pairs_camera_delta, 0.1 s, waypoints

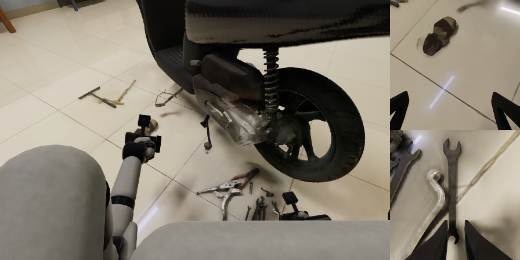R 375 376 794, -5 38 92, 99 -12 10, 18. L -209 43 814, -11 -11 99, 99 12 12, 89. Base. Camera 860, -1 -69 -72

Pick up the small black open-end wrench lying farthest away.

R: position x=-1 y=-1 z=+1 rotation rx=-0.4 ry=+0.1 rz=+0.4 grip=+1 | L: position x=+0 y=+0 z=-1 rotation rx=+0.0 ry=+0.1 rz=-0.1 | base forward=+0 left=+0 turn_left=+0.0
